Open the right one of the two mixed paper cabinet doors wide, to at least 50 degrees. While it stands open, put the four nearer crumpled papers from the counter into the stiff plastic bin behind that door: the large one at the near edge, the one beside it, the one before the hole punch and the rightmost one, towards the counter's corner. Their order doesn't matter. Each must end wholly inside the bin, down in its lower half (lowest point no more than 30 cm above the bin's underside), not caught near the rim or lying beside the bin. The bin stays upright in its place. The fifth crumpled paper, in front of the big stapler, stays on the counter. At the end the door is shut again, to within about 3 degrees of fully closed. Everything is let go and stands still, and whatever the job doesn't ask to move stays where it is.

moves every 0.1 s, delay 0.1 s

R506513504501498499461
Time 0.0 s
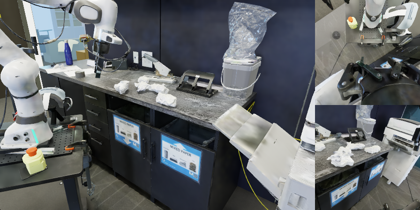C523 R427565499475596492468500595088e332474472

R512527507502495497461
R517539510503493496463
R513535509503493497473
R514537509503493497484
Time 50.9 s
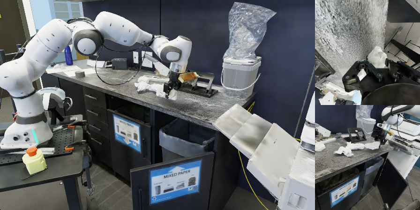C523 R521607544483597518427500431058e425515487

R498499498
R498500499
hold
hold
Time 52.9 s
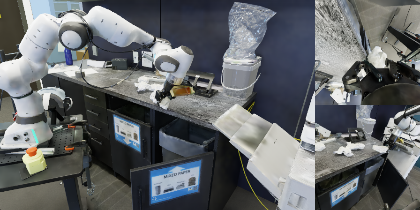C523 R508611524469589534416491447058e420508472

R474520471507510508490
R475524471507511508490
R477526473507511507490
R479532477507511507490
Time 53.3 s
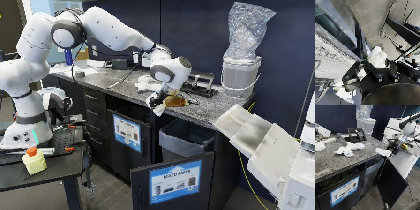C523 R500617515465583543411485457058e419507465

R482536481507511507490
R485539485506511507490
R489545489506512507490
R492549492506513507490
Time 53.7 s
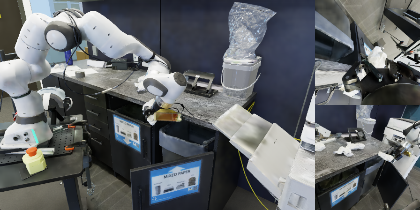C523 R493627508464577553408479468058e418508459

R494549494506513507490
R497551498506515508490
R501552502506516508490
R503545504505514507490
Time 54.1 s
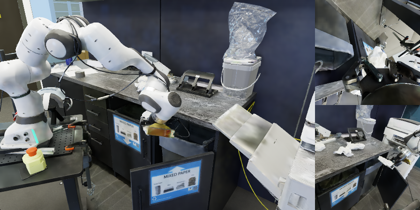C523 R489642506467570563406471483058e421515454

R509543512505516508490
R515542520506518509490
R517532518504514507490
R524528524505515508490
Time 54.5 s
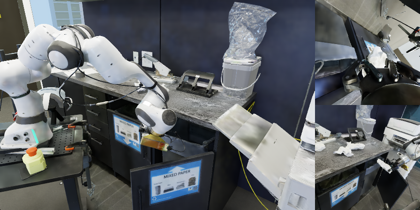C523 R488651509471564571407464495058e423523451

R530524531506516508490
R530519530506514506490
R533517534506514506490
R536515537507515507490
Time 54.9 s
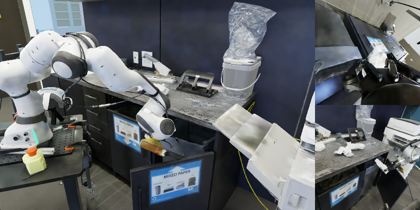C523 R492656516478558578410457507058e426530451

R536512534507514506490
R538510535508514506490
R540508536509514505490
R540507535509514505490
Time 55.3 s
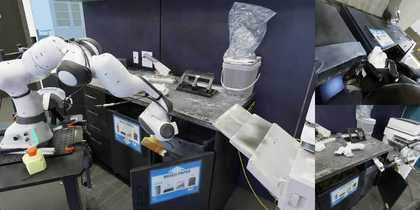C523 R500657526486551585415450516058e428537452

R541507537509514505490
R541507538509513504490
R539507536508512504490
R539508537508511503490
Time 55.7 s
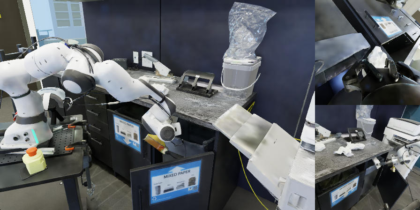C523 R509655536496543590420444523058e430544454

R538510535508511502490
R536510532507510502490
R528512523505507501490
R524513519504506501490
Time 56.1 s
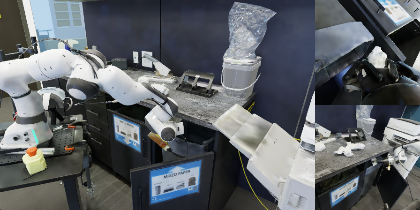C523 R517654546504536593424440526058e431550457

R522513517503505501490
R521512516503505501490
R519513515502504500490
R517513514502504500490
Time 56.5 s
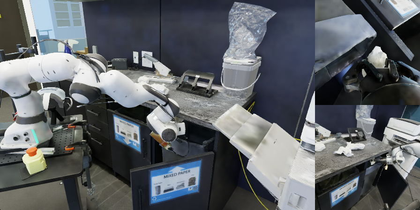C523 R522655550507532594426439527058e432555460

R515513512502503500490
R514513511501503500490e502518519
R514513510501503500490e502517519
R513513510501503500490
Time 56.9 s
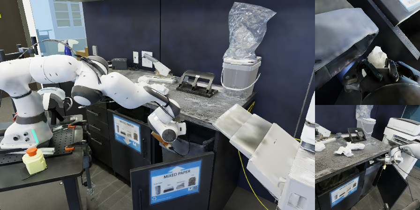C523 R525655554511529595427437528058e433558463

R510514507
R507514504
R505515501
R504514500
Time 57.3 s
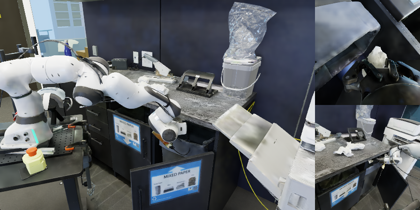C523 R526655556512528595428437528058e433559465

R504514500
R503514500
R503512501
R502508501
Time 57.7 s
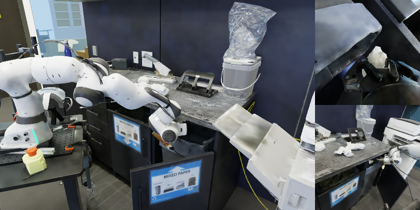C523 R527657556513529595428437529058e433560465

R502503501
hold
R500497498
R499497498
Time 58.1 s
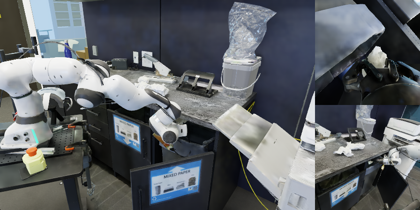C523 R528659556513530595427438529058e433562467

R498498498
R498498499
R498499499
R498499499
R498499499
R498499499
R498499500
R498499500500500501531
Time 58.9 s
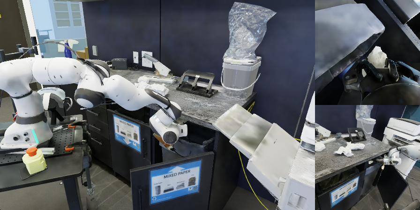C523 R528658556512529595427438529058e433562467

R498499500500500501530
R498499500500500500531
R499498500500500500523
R499498500500500500514
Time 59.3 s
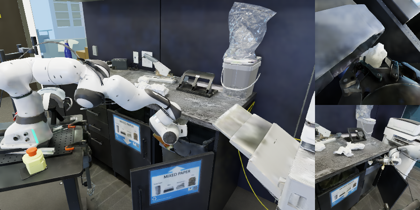C523 R527659556512529595428437529084e433562467

R500498501
R500497501
R500498501
R501498501
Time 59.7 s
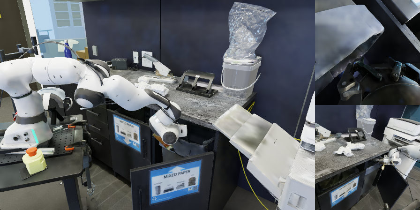C523 R527659556512529595428437529088e433562467

hold
hold
hold
hold
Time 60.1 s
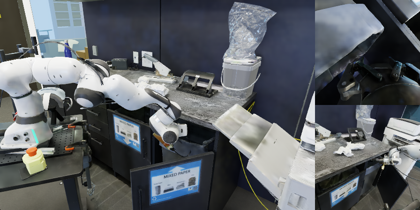C523 R527658556512529595427437528088e433562467

hold
hold
hold
hold
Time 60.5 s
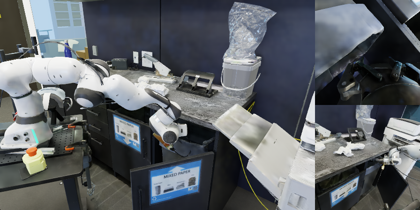C523 R527658556512529595427437528088e433562467

hold
hold
hold
R489498490498498499500
R477495481496495499500
